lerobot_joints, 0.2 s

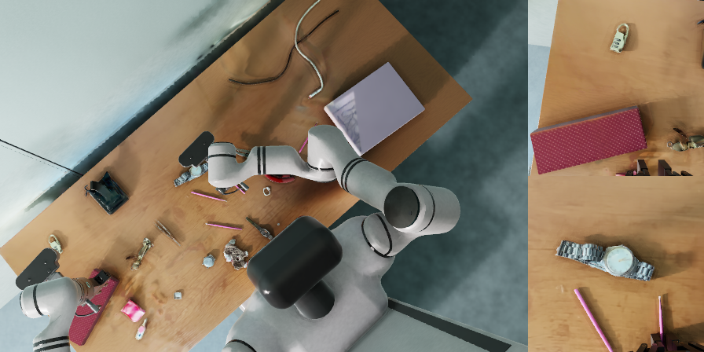R joints 58 125 -111 -58 -146 -90 222, 311 -46 9, 0 0 -100, 11 -99 0, 12. L joints -35 -59 123 86 97 80 -214, 312 355 128, 1 0 -100, 11 -99 0, 18. Camera 114 11 1419, 11 -9 -99, -66 -75 0
{"right_j1.pos": 58.1, "right_j2.pos": 125.2, "right_j3.pos": -110.7, "right_j4.pos": -57.8, "right_j5.pos": -146.5, "right_j6.pos": -89.5, "right_j7.pos": 222.4, "right_grip.pos": 19, "left_j1.pos": -35.1, "left_j2.pos": -59.0, "left_j3.pos": 122.9, "left_j4.pos": 86.1, "left_j5.pos": 97.1, "left_j6.pos": 80.4, "left_j7.pos": -214.5, "left_grip.pos": 28}

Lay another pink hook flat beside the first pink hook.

{"right_j1.pos": 58.8, "right_j2.pos": 124.2, "right_j3.pos": -110.1, "right_j4.pos": -61.3, "right_j5.pos": -145.6, "right_j6.pos": -92.9, "right_j7.pos": 223.5, "right_grip.pos": 20, "left_j1.pos": -35.1, "left_j2.pos": -59.0, "left_j3.pos": 122.9, "left_j4.pos": 86.1, "left_j5.pos": 97.1, "left_j6.pos": 80.4, "left_j7.pos": -214.5, "left_grip.pos": 30}
